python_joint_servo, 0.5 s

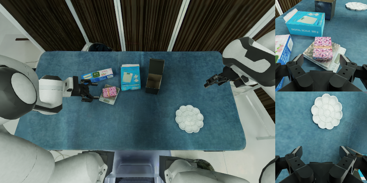R joints 0 -5 -18 -134 10 119 90, 443 -365 233, -8 22 -97, -33 91 24, 85. L joints 24 19 3 -141 -69 119 113, 427 279 73, 24 -78 -57, -96 -28 -1, 82. Camera 115 0 870, 38 3 -92, 7 -100 0
right.servo_j([-0.007, -0.093, -0.319, -2.330, 0.180, 2.084, 1.576])
right.gripper.move(0.085)
left.servo_j([0.412, 0.335, 0.053, -2.463, -1.201, 2.072, 1.976])
left.gripper.move(0.082)

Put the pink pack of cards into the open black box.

right.servo_j([-0.007, -0.093, -0.319, -2.330, 0.180, 2.083, 1.576])
left.servo_j([0.400, 0.380, 0.031, -2.452, -1.232, 2.094, 2.003])
left.gripper.move(0.083)
